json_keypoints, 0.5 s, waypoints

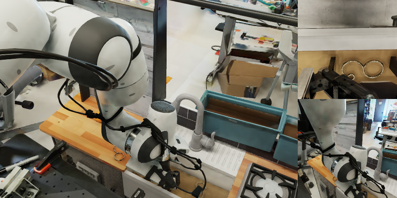R 532 -50 25, -10 -4 -99, -9 100 -3, 89. Camera 80 -349 882, 61 45 -65, 60 -80 0
{"arm": {"points": [545.0, -45.2, 144.5, 537.3, -104.1, 26.9, 527.5, 4.0, 23.6]}}

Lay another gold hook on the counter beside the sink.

{"arm": {"points": [549.9, -42.4, 134.1, 543.6, -101.2, 16.7, 535.4, 5.8, 12.6]}}
